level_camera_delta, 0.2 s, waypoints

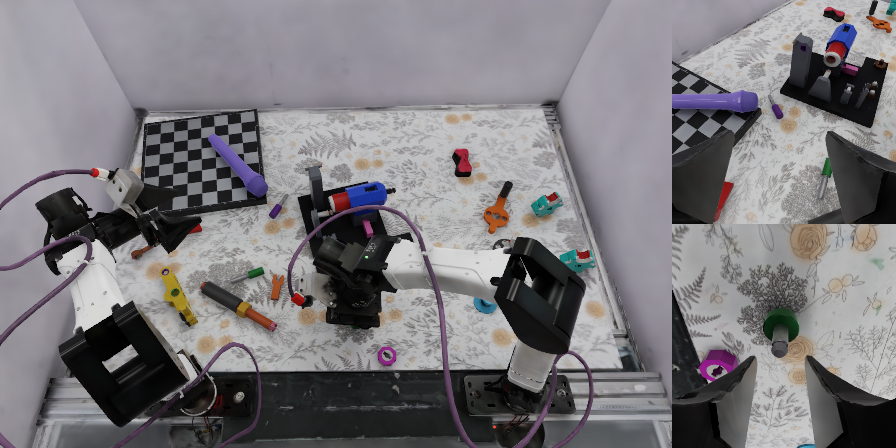R 34 907 329, -24 97 -3, 0 3 100, 39. L -300 726 479, 75 9 66, 66 -2 -75, 78. Camera 963, -2 86 51, 100 2 0

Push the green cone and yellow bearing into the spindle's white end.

R485503500502501502499
